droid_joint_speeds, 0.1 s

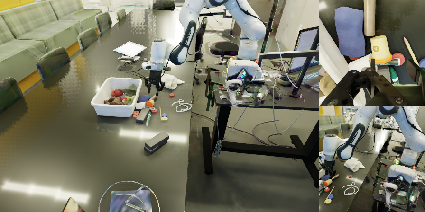R joints 2 44 21 -108 -24 157 -32, 595 279 108, 10 13 -99, -94 34 -5, 57. Camera 386 1437 833, 12 -81 -58, -99 -14 0

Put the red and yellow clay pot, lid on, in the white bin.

[-0.01, 0.01, 0.02, 0.02, 0.01, -0.03, 0.00, 0.35]
